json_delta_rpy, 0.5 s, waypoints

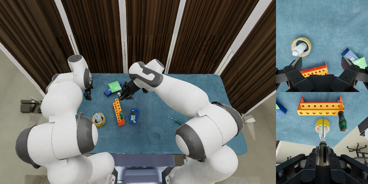R 434 124 271, -20 67 -72, -96 -30 0, 16. L 479 335 232, 0 0 -100, 100 5 0, 85. Camera -91 20 1133, 55 0 -84, 1 -100 1

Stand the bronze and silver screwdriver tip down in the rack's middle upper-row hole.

{"right": {"position": {"x": 3.0, "y": 12.9, "z": -6.4}, "rotation": {"roll": 0.5, "pitch": 0.4, "yaw": 0.7}, "grip": 0.00}, "left": {"position": {"x": -0.1, "y": 0.0, "z": -0.2}, "rotation": {"roll": -0.2, "pitch": -0.1, "yaw": -0.5}}}
